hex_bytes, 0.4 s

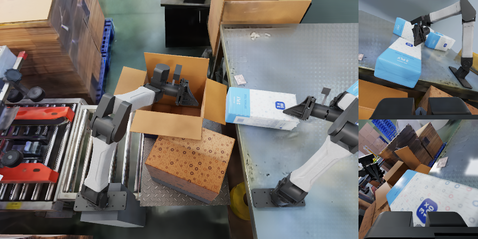R 474 803 475, -81 27 53, 56 63 54, 0. L 75 786 506, 97 14 -18, -11 -40 -91, 0. Camera 1212, 0 88 48, 100 0 0

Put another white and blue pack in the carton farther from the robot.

8028028017F78077FFFFF7488059937987B988AFFF
